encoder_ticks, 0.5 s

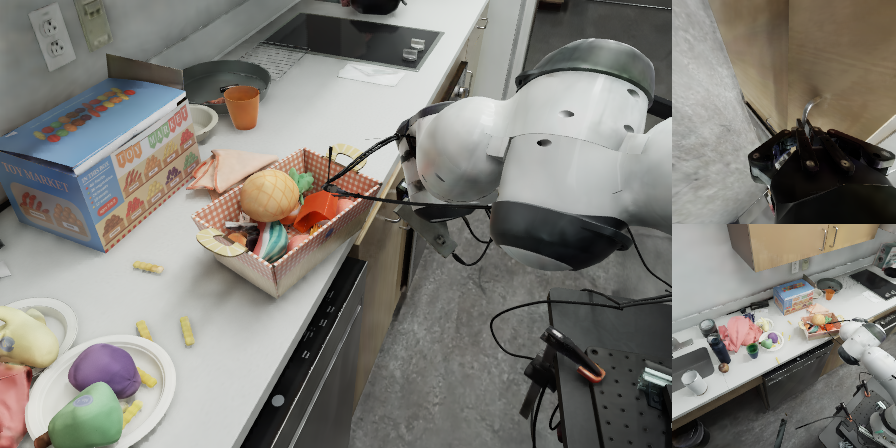R joints 10 65 -49 -109 149 155 -39, 487 -471 86, 48 -51 -72, 78 -14 62, 9. Camera 446 450 819, 16 -75 -65, -98 -21 0
2162,2793,1492,806,3740,3806,1606,9

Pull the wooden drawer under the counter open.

2212,2758,1448,629,3735,3730,1555,0
